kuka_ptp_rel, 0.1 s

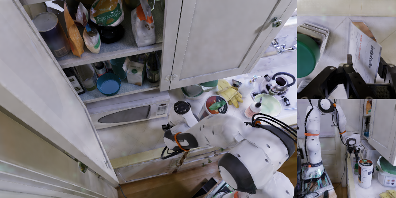R joints 0 9 -8 -147 1 161 18, 459 -70 110, 6 -3 -100, 45 89 0, 38. Camera 223 304 1314, 35 -29 -89, -64 -77 0

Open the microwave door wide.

PTP_REL {A1 -0.11, A2 -2.30, A3 0.01, A4 0.08, A5 -0.61, A6 -2.38, A7 0.38}
GRIP(37.8)
